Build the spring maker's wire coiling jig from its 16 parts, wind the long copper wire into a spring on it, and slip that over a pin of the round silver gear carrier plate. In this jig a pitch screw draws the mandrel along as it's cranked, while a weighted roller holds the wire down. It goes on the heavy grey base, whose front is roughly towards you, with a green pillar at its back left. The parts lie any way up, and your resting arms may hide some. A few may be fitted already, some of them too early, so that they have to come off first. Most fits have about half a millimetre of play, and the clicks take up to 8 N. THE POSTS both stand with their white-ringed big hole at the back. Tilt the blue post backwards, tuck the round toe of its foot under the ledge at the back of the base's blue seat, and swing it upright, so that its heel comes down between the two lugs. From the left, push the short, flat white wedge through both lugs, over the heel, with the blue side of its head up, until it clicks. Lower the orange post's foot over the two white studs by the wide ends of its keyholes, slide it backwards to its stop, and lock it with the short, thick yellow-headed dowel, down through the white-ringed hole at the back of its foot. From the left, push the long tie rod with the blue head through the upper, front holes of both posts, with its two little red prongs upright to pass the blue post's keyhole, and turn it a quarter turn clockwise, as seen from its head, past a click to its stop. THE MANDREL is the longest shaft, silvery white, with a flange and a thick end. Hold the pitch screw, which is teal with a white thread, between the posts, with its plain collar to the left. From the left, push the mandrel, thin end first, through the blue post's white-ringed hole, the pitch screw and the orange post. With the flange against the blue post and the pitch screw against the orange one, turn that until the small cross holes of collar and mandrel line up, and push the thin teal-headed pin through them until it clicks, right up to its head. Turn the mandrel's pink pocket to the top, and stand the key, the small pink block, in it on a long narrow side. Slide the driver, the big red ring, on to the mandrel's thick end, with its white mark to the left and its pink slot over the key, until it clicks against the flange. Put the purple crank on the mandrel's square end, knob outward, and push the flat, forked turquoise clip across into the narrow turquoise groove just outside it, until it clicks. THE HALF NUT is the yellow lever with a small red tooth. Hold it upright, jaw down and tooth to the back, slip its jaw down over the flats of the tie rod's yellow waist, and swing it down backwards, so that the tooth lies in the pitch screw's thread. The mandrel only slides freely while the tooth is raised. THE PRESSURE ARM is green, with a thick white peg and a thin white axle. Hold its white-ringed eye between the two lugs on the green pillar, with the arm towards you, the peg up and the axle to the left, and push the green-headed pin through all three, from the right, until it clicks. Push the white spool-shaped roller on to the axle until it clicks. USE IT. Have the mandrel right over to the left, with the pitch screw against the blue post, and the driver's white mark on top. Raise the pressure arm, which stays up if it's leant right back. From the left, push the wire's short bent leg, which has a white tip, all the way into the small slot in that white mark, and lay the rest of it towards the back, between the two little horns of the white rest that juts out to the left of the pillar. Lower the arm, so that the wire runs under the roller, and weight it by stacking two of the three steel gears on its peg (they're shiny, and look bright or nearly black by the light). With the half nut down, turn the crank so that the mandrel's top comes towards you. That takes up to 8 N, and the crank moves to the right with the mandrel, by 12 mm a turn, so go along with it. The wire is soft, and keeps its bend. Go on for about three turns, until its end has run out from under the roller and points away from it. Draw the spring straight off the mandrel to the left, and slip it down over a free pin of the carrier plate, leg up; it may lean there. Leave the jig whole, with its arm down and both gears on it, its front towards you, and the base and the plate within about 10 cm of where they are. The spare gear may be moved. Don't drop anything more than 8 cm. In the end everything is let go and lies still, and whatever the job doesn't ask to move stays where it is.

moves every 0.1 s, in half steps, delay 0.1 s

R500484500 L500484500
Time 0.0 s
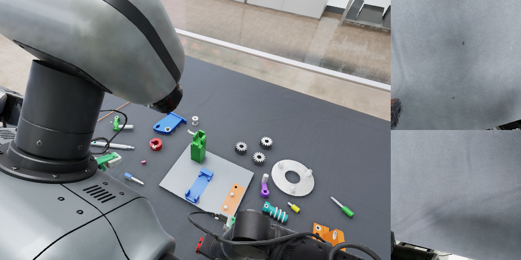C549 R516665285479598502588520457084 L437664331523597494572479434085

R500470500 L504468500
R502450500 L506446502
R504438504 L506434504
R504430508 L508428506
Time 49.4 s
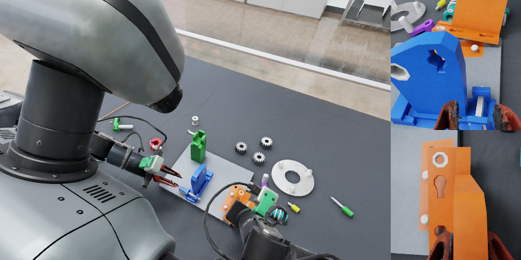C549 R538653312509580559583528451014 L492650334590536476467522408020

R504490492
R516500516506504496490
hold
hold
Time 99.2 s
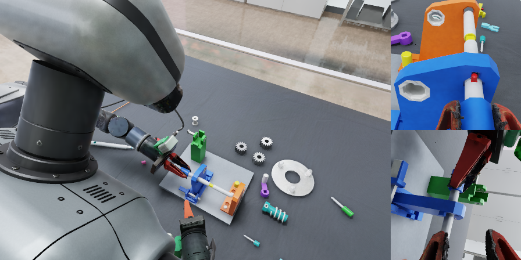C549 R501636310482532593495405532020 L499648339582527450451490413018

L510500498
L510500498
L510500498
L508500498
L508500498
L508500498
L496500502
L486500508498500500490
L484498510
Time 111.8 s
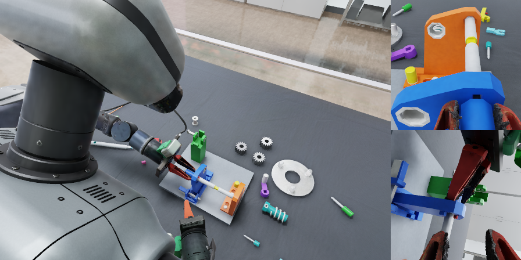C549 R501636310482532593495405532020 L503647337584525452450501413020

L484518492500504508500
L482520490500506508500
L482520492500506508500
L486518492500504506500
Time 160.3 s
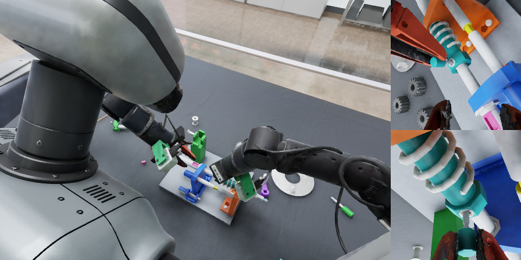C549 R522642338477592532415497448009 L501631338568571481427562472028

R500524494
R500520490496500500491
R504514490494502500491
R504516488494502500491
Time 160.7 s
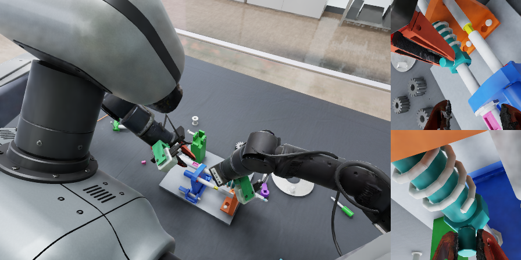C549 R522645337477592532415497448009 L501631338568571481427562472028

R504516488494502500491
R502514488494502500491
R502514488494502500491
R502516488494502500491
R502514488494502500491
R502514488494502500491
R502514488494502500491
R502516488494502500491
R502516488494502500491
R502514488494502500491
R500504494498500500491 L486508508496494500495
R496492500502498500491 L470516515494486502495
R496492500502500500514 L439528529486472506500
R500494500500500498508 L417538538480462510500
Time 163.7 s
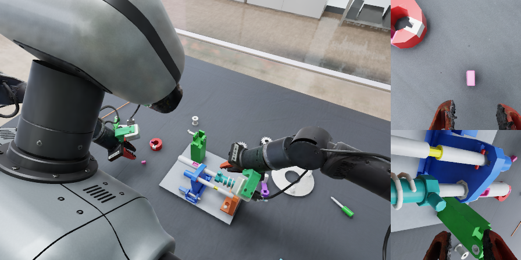C549 R525631335443577529424437517017 L453659363550586511521500402024

R520492500481538534500 L498506500
R518494498485532528500 L498506500
R514496498490524520500 L498504500
R512500498492516514500
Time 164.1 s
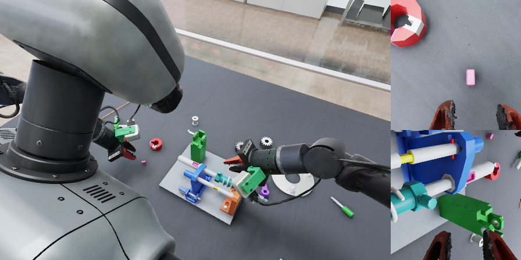C549 R527629335434567535446426541017 L453659363549586511522500402024

R508500500496510506500
R506502500498506502500
hold
hold
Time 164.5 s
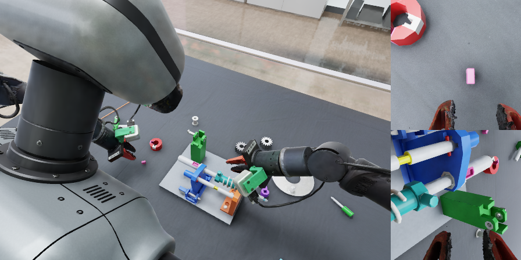C549 R528629335434565536451425546017 L453659363549586511522500402024

hold
hold
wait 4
L504510502
L510522502500496500500
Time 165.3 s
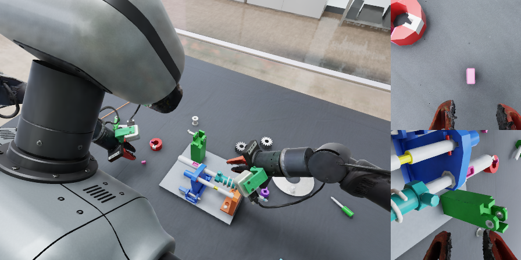C549 R528629335434565537452425546017 L453660363549587511522500402024

L522536501500494500500
L528546497
L528542495
L526534495498500498500
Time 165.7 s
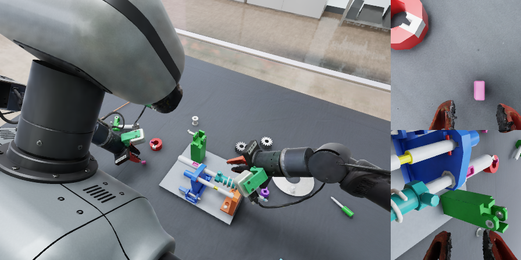C549 R528629335434565537452425546017 L456667365548587514526501403024

L522522497
L516516496
L510508496
L506502496
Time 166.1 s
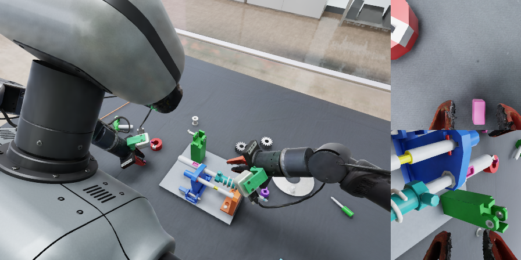C549 R528629335434565537452425546017 L458671365548587514526501403024

L506500496500504498477
L504500496500502498477
L504498496500502498489
L502498496498502500495
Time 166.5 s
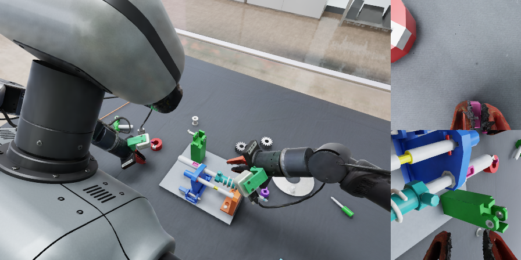C549 R528629335434565537452425546017 L459671365549586514525501403006

L502500496498502500495
L502498498500500500495
hold
hold
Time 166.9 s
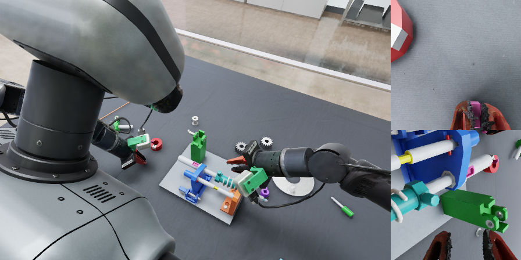C549 R528629335434565537452425546017 L459671364549586513525501403006

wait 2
L498482502
L496464502
L508440498496508502495
L518428496494518504495
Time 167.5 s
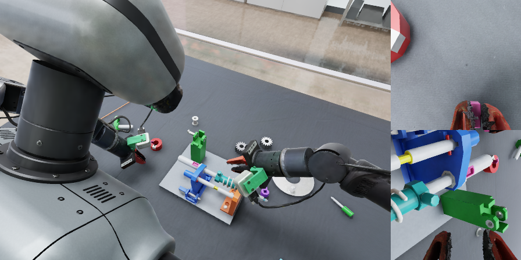C549 R528629335434565537452425546017 L459668363548587511524499403006

L552412493490530506495
L576406486486536510495
L613402477484542508495
L625408471484546508495
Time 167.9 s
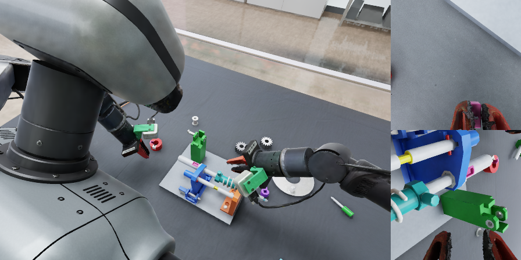C549 R528629335434565537452425546017 L467653359541591491504489401006

L633422463482550510495
L635434459480550510495
L623458461480544510495
L609478465482540512495
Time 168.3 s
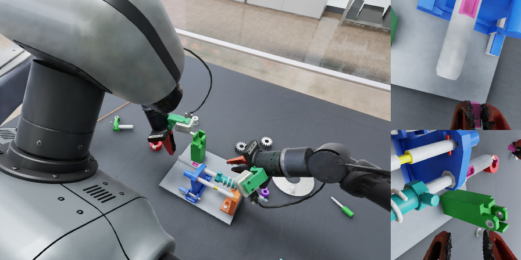C549 R528629335434565537452425546017 L490640352527590467473474407006

L577504472486532512495
L557520475488526508495
L530528483490518506495
L514530490492510506495
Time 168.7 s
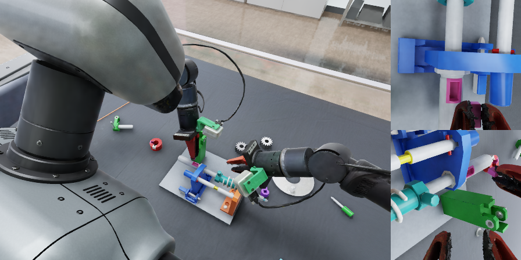C549 R528629335434565537452425546017 L504640348513588454455464418006

L504518494496504504495
L502508496
L500502496
hold
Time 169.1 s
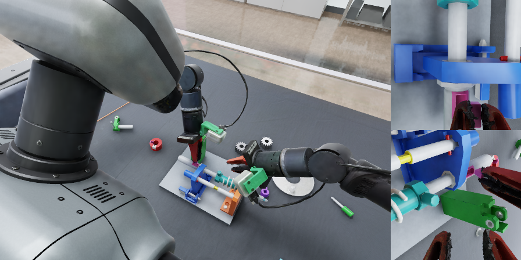C549 R528629335434565537452425546017 L505643347510587452454461420006

hold
L498512506502500500495
L496520512504498498495
L496516510
L498506504
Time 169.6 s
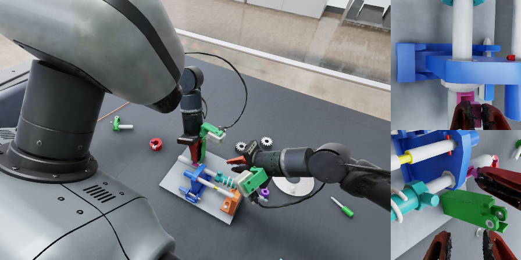C549 R528629335434565537452425546017 L505645347510588453454462420006

L500500504
L500500504
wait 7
L502502498498502500495
L502504494
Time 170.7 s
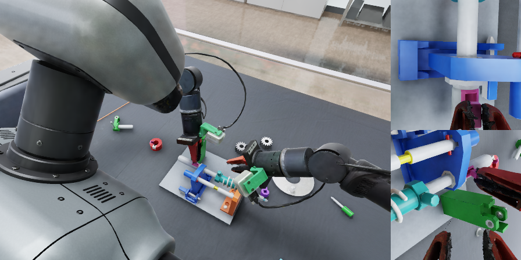C549 R528629335434565537452425546017 L504645348510588453454462420006

L506502496
L508500498
L506500498502498496495
L502502494506498490495
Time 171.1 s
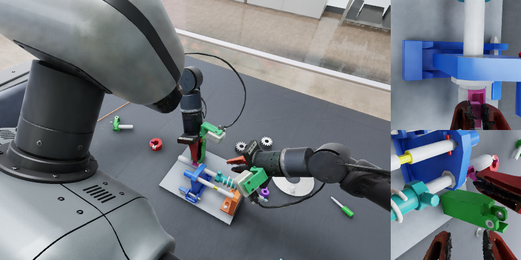C549 R528629335434565537452425546017 L505646349510588453454462420006

L498502492508498488495
L492502496508498488495
L492502496508500486495
L494502496508500486495
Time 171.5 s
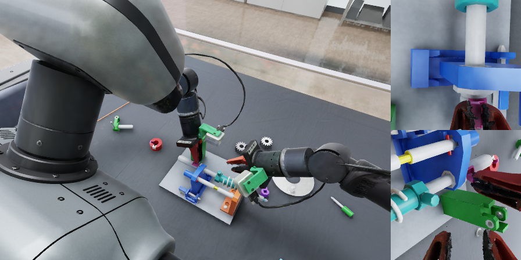C549 R528629335434565537452425546017 L506646348519589459452472417006

L494502496506498488495
L494500494506498490495
L494502494506500490495
L494502494506500488495
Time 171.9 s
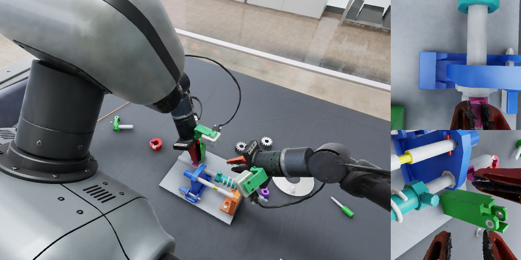C549 R528629335434565537452425546017 L506646348527589464452480415006

L494502494506500488495
L492502496506500488495
L494502496508500488495
L494504494508500486495
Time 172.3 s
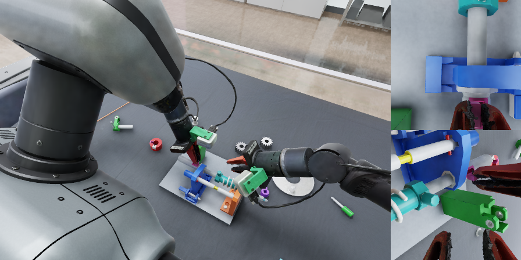C549 R528629335434565537452425546017 L505646348535588470450490414006

L494504492506500488495
L492504494504500490495
L494506498504500494495
L496510500
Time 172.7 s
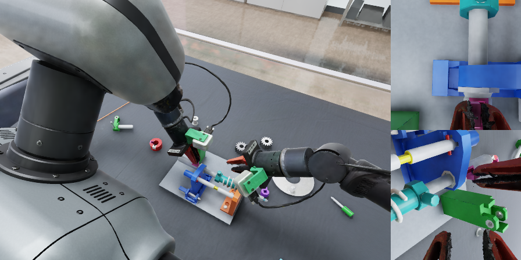C549 R528629335434565537452425546017 L505646348543587474450499413006

L496508500
L496508498
L496508496
L496508496
L496508496
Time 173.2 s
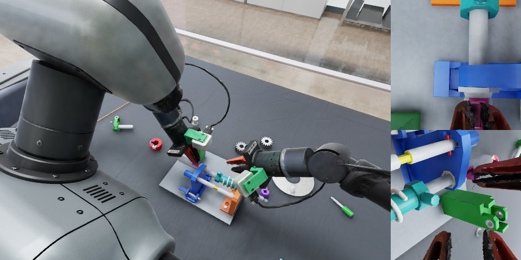C549 R528629335434565537452425546017 L505646348544586475450500413006

L496508496
L496506496
L496506496
L498502494498496502495
L500498492500492502495
L498498494500490502495
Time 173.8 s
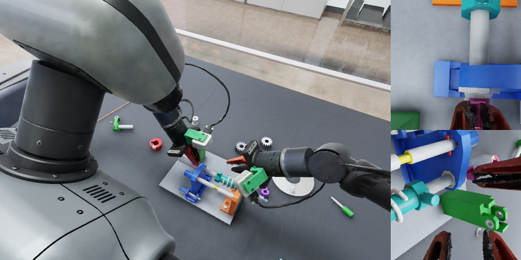C549 R528629335434565537452425546017 L505646348545586476452500412006

L496500496500490504495
L496502496500492504495
L496502494502494504495
L498500496500502502495
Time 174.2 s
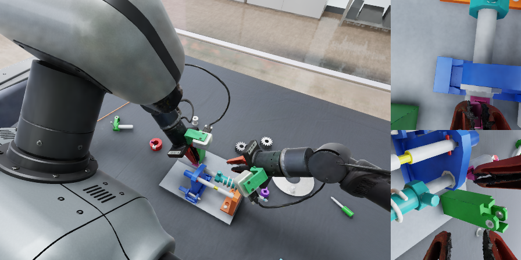C549 R528629335434565537452425546017 L505646348545587479459499409006

L500498498500512502495
L500498498498516502495
L504496502500514500495
L502496500500514500495
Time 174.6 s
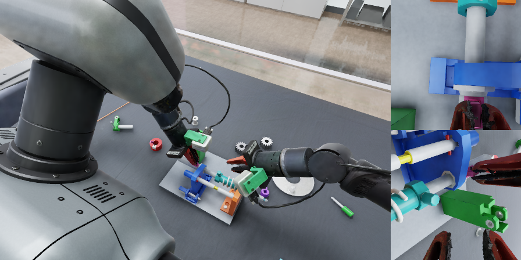C549 R528629335434565537452425546017 L505647347543587475452499412006

L502496500500514500495
L502494500500514500495
L502494500500514500495
L500498500500502502495
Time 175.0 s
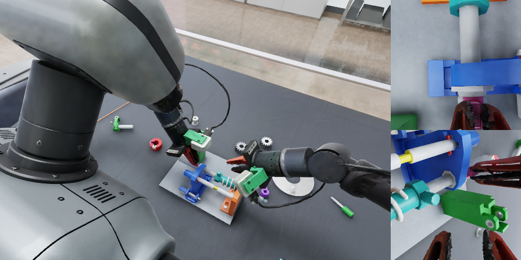C549 R528629335434565537452425546017 L504647347541587471444499417006

L496500500500490502495
L496500500502486502495
L498498500502488500495
L500498500502494500495
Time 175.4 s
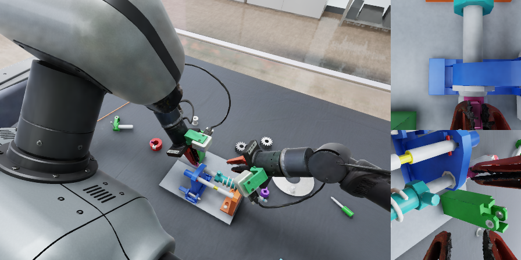C549 R528629335434565537452425546017 L505647347542587474449498414006

hold
hold
hold
L500498500500500500514
L500500502500500500509
